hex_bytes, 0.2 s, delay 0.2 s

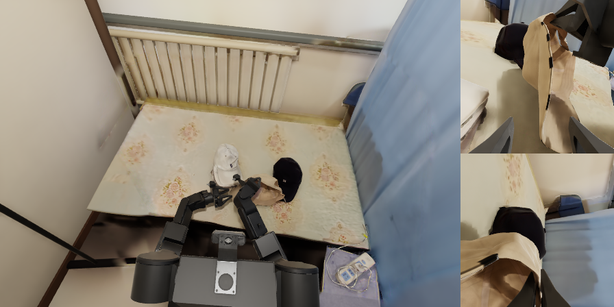R 172 1037 644, 59 22 78, 29 -96 5, 4. L 16 1113 601, 95 7 30, 31 -29 -91, 49. Camera 1204, 2 79 62, 100 -2 0

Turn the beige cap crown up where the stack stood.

800800800800800800FFF7FD7F983180080080087A
